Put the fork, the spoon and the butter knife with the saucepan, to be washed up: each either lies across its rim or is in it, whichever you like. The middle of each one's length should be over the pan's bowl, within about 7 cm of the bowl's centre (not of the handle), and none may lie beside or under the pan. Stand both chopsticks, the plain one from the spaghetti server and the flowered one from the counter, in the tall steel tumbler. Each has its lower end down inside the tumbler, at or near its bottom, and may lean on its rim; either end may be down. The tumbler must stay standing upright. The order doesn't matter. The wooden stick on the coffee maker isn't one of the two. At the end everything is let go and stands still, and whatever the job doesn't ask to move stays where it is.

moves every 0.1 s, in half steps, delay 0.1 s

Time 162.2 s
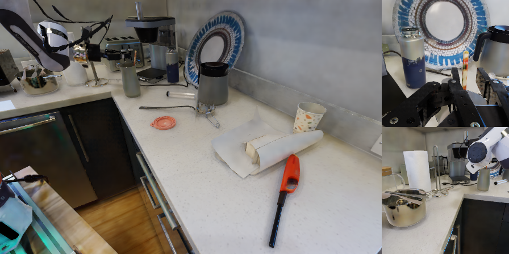C533 R427545483593515535535501406028e377470360

R438472474504506505500
R424460463506510508500
R434456438512520511500
R451454418516528515500
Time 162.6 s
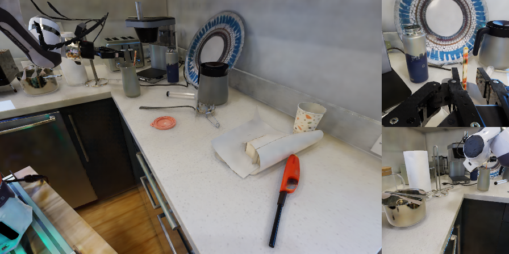C533 R419543481592519533533504406028e374469357

R482462402520534520500
R507470394522536523500
R531482392525538523500
R548492393525538523500
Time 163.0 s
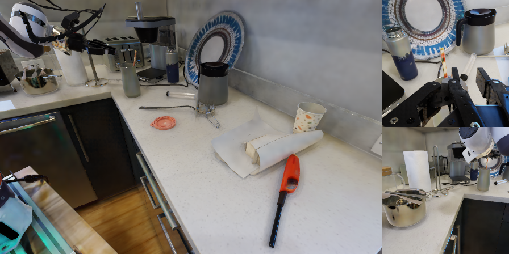C533 R415538469593531519515515402028e370466350

R563504401525538523500
R569512412526538525500
R574520421526538525500
R575524428528538526500
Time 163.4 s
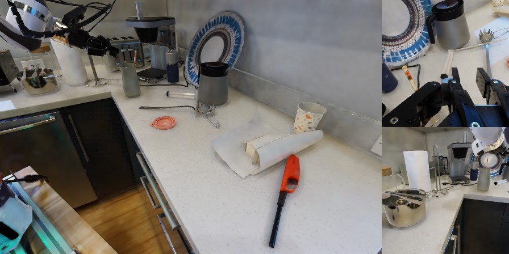C533 R424538458591541506496525403028e369464344

R576528435528538526500
R577530440526538528500
R577532442525538526500
R577532448525538526500
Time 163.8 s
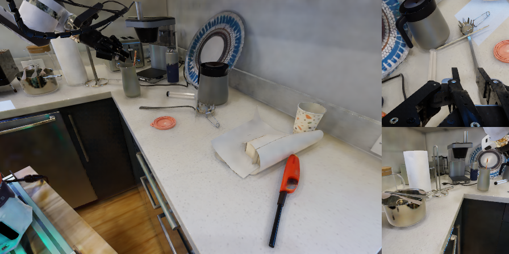C533 R436542450584554496474533409028e370463341

R576534451525538526500
R576534456526538528500
R577534461525538526500
R578534462523540527500
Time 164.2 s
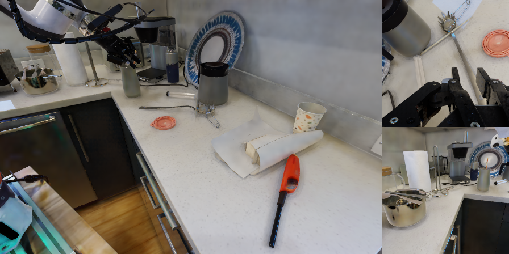C533 R448547443574566489454537420028e373463340

R579536467523540527500
R579540472522540529500
R581544475520540530500
R581548478520538530500
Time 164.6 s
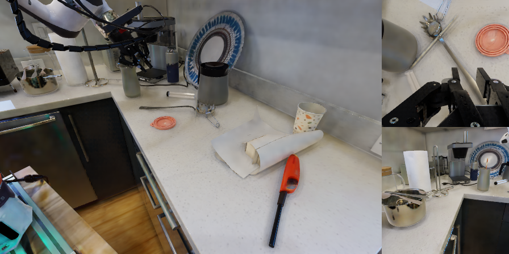C533 R459550437561578485434539435028e377463340

R582548480517536530500
R582548480517536530500
R582550480516536531500
R584550481516536531500
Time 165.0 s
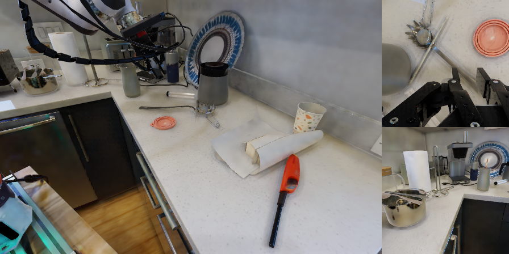C533 R471555432545588485418534454028e383465343

R582550482516534531500
R584550484516534531500
R584552484517534533500
R584552484517534533500
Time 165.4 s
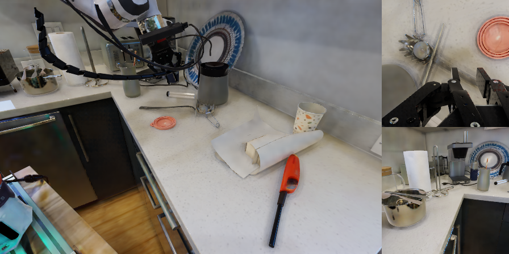C533 R484560428529595488407525473028e391467345

R578552486514532532500
R568548487511528528500
R553544491506524526500
R529534497501516520500
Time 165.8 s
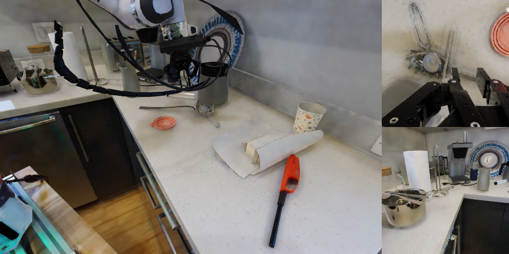C533 R497565425516599496402515491028e400471348

R519530497500512518500
R512526495500510518500
R512524492500510518500
R512524490499508517500
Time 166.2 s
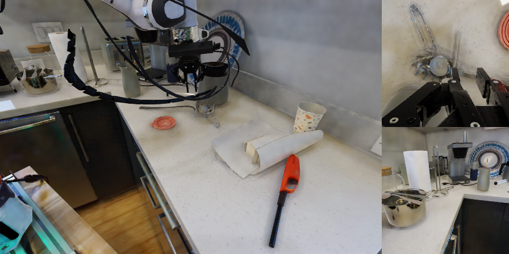C533 R502567424510600499400510499028e405475350

R509526489497508515500
R506526492497508515500
R505526493497506515500
R503526492497506515500
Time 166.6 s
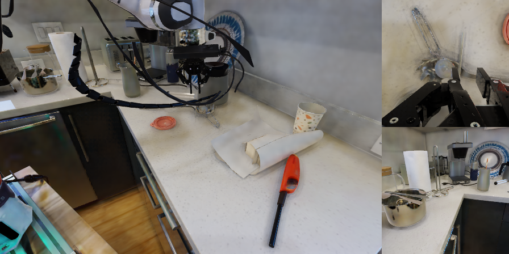C533 R505568423506600502400506503028e408476350

R499524493496504514500
R495522494495502512500
R489520496493500511500
R486518496492500509500
